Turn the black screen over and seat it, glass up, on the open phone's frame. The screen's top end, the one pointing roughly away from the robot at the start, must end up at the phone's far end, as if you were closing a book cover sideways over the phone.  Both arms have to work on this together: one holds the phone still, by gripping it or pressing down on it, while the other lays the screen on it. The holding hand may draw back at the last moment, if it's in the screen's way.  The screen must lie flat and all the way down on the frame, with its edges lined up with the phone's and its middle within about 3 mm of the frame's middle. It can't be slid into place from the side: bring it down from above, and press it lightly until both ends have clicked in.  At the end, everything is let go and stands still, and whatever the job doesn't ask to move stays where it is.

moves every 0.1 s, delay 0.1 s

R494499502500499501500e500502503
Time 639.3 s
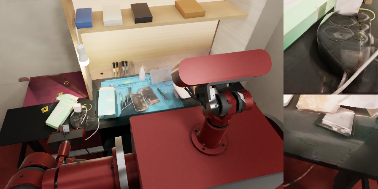C548 R619713425481532593591472529092e668700286 L410720400482539590598498520091e437711259

R481495507500497505500e499507514 L499498502
R461491512500495509500e497512527 L499498502
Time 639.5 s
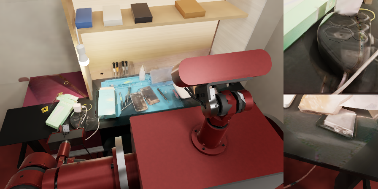C548 R617713426479532592591473530092e668701288 L410720400482539590598498520091e437711259

R443486514499492511500e496517541
R430481515499489512500e495518552
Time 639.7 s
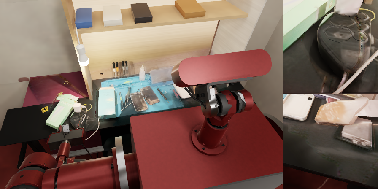C548 R606711428472531591592480535092e667704294 L410720400482539590598498520091e437711259

R421477513498487513500e493517562
R417475509498485511500e492513570
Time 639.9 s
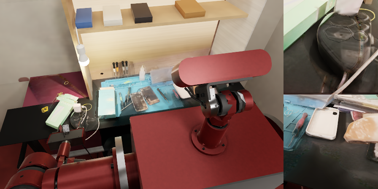C548 R584706431458528586588492546092e665708310 L410720400482539590598498520091e437711259

R420475504497484508500e493507574
R425478499497484505500e493501577
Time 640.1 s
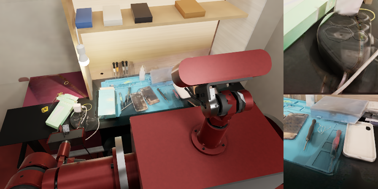C548 R570702431448527581584498554092e663710321 L410720400482539590598498520091e437711259

R435483497497486502500e494494575
R446487496497487499500e494488572
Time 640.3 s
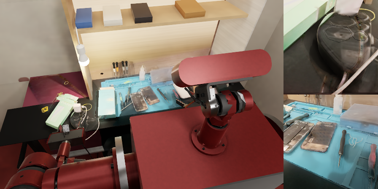C548 R554698430438528573577502564092e661710338 L410720400482539590598498520091e437711259

R458492497498489497500e495483566
R470497499498492495500e496481557
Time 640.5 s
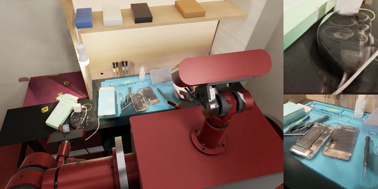C548 R543696428432530566570503571092e660707352 L410720400482539590598498520091e437711259

R480499501498495495500e497481547
R488500502499497496500e499485533
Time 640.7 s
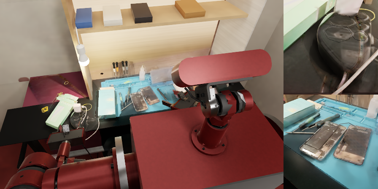C548 R537696427429534562566502575092e659704364 L410720400482539590598498520091e437711259

R495500502500498497500e500490519
Re501496507
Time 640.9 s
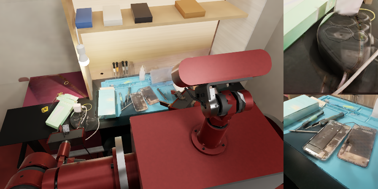C548 R534696427429536560564500577092e658701370 L410720400482539590598498520091e437711259

R502500501
R502500501
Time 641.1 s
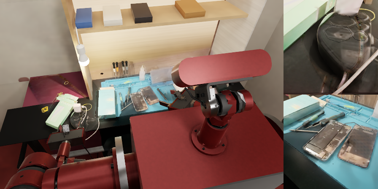C548 R534696428429536560564499577092e658700371 L410720400482539590598498520091e437711259

R502500501
hold
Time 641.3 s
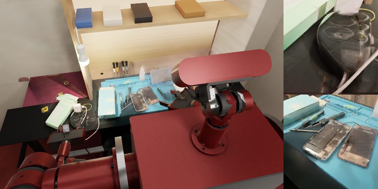C548 R534696428429537560564499577092e658700371 L410720400482539590598498520091e437711259

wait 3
R499501506499502500500e496501501
R498505522498505498500e484501505
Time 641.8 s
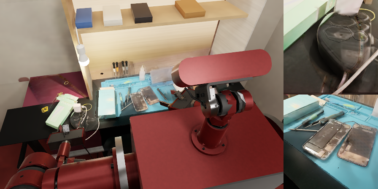C548 R534697428429537560565500576092e658700371 L410720400482539590598498520091e437711259

R496510540496509496500e471502510
R494515553493513495500e457501513
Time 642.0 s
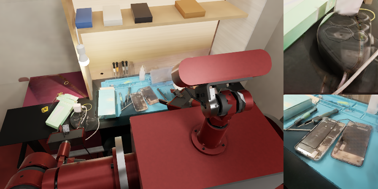C548 R534699435433540563569501573092e653700373 L410720400482539590598498520091e437711259

R491521555491514494500e447499514
R488527549488514492500e440496514
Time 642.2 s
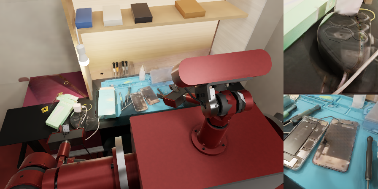C548 R533703447442547567576501565092e644700375 L410720400482539590598498520091e437711259

R487531539485514491500e436492512
R484533525483513491500e436488509
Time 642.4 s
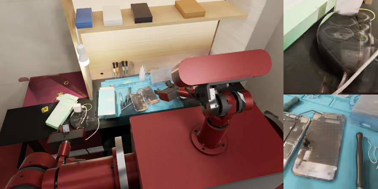C548 R531710457454558567583502556092e631699378 L410720400482539590598498520091e437711259

R481535509482510490500e439486506
R480532496483507490500e445485502
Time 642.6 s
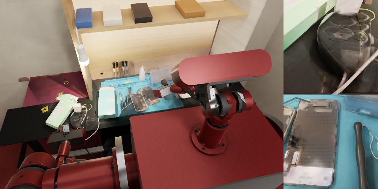C548 R528718462465570563588502547092e617697380 L410720400482539590598498520091e437711259

R482527488485505492500e455486499
R485520486488503494500e466489498
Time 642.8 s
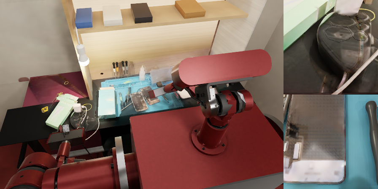C548 R524725460474579555591501542092e606693380 L410720400482539590598498520091e437711259

R491510490493501496500e480493498
R496503495e493498499
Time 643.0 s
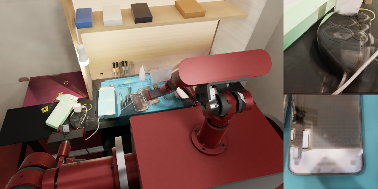C548 R521728458478584549591500541092e600691379 L410720400482539590598498520091e437711259

hold
hold
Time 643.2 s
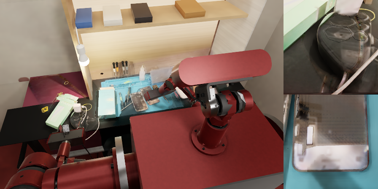C548 R521729457479585548591500541092e598691379 L410720400482539590598498520091e437711259

hold
hold
R500502502500500500484
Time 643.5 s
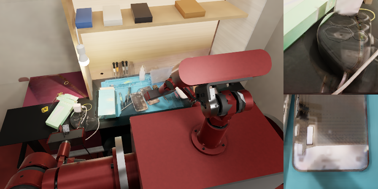C548 R521729457479585548591500541092e598691379 L410720400482539590598498520091e437711259

R500504503501500500484
R499504503500500500495
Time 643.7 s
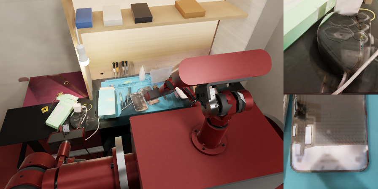C548 R521729457479585548591500540079e598691379 L410720400482539590598498520091e437711259

R499504503
R499504502
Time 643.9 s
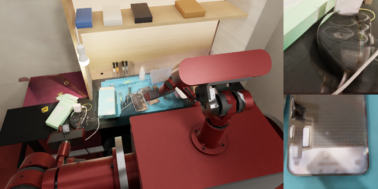C548 R521731458479585548592500540077e598691379 L410720400482539590598498520091e437711259

R499503501
R500503500
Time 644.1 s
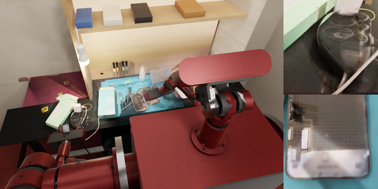C548 R521731459479585548592500540076e598690380 L410720400482539590598498520091e437711259

R500503500
R500503500
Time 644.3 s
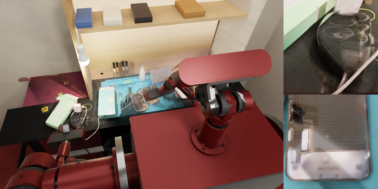C548 R521731459479585548592500540076e598690380 L410720400482539590598498520091e437711259

R500504500
R500503500
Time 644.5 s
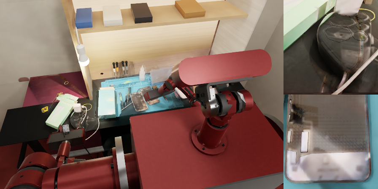C548 R521732459479585549592500540076e598691379 L410720400482539590598498520091e437711259

R500503500
R499503500
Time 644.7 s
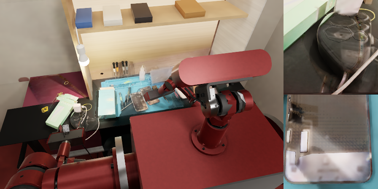C548 R521732459479585549592500540076e598691379 L410720400482539590598498520091e437711259

R500503500
R500503500
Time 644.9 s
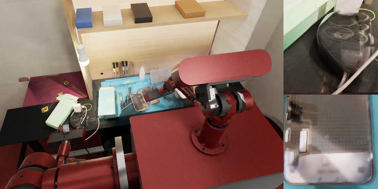C548 R521733459479585548592500540076e598691379 L410720400482539590598498520091e437711259

R500504500
R500503500
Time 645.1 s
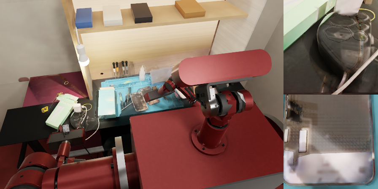C548 R520734459479585548591500540076e598691379 L410720400482539590598498520091e437711259

hold
hold
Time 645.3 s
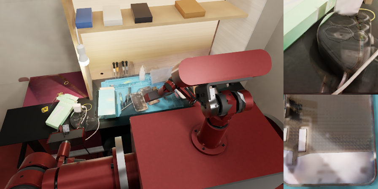C548 R520734459479585548591500540076e598691379 L410720400482539590598498520091e437711259

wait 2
R500503500
R500505500
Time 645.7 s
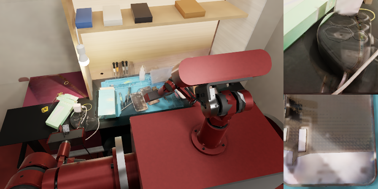C548 R520735459479585548591500540076e598691379 L410720400482539590598498520091e437711259

R500503500500500500512
R500501500501500500512
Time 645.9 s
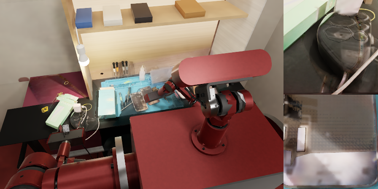C548 R520735459479585548591500540081e598691379 L410720400482539590598498520091e437711259

hold
hold
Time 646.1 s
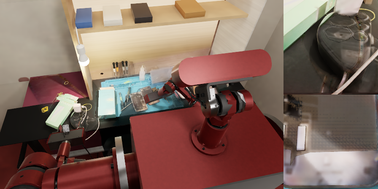C548 R520736459479585549591500541088e598692378 L410720400482539590598498520091e437711259

hold
hold
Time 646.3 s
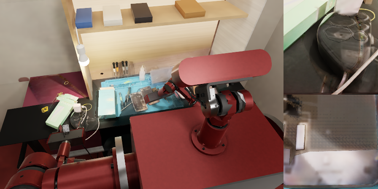C548 R520736459479585549591500541088e599692378 L410720400482539590598498520091e437711259

R500501500
R500503500
R500504500
R500504500
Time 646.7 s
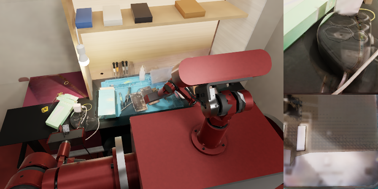C548 R520736459478584549591500541088e599692378 L410720400482539590598498520091e437711259

hold
hold
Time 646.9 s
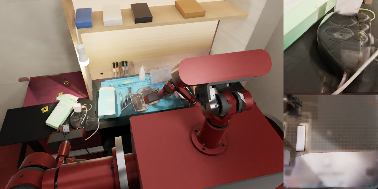C548 R520737459478584549591500541088e599692378 L410720400482539590598498520091e437711259

R500500500500500500473
R500500500500500500473
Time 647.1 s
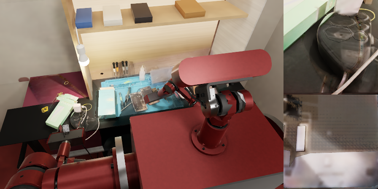C548 R520737459478584549592500540082e599692378 L410720400482539590598498520091e437711259

R500501500499500500486
R500501500500500500486
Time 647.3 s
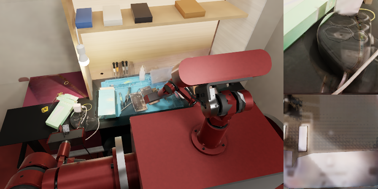C548 R520737459478584549592500540077e599692378 L410720400482539590598498520091e437711259

R500500500500500500486
R500500500
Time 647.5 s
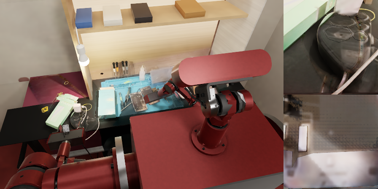C548 R520737459478584549592500540077e598692378 L410720400482539590598498520091e437711259

hold
R500498499 L501494501500501497500
R500496499 L501489501499501495500
R499491500498500506490 L501487503499502495500
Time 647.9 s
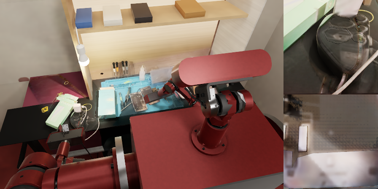C548 R520737459479585549592500540077e599692378 L410719400484540590598495520091e435711259

R499488500496501512490 L502487504499502494500
R500488499496501514490 L503488504499501494500
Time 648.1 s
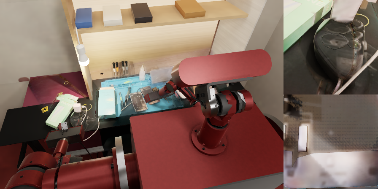C548 R520735459474585546592506540077e600692378 L410716401487541590598491518091e431711261

R499487498496501515490 L503488505500501494500
R499487498495502514490 L503488506500502494500
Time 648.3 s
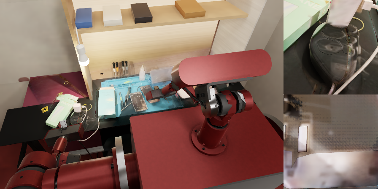C548 R520732458465583544590518539077e603694377 L411713402490542590598487518091e428712263

R499488498495501514490 L503488506499502494500
R499488497496501514490 L503488506499502495500
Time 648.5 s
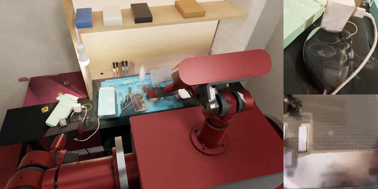C548 R519729458456580541588529537077e606696376 L412711403493543590597482516091e425712266

R499488496495502514490 L503488506499502495500
R498487497495501515490 L503489506499502494500
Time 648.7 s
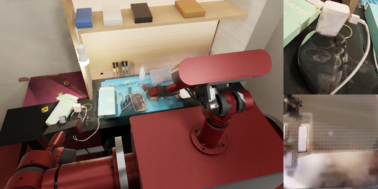C548 R519727457448576539585540534077e608697374 L413708405496544590596478515091e421712269

R498487497496501515490 L503488507500501494500
R499488496496501514490 L504489507500501494500
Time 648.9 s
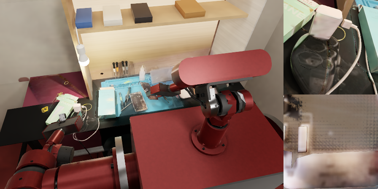C548 R518724456440571536580551532077e609699372 L414706406500545589596474514091e418711272

R498488495495501514490 L504489507499502494500e483497513
R498487496495502514490 L504489507499502495500e482497514
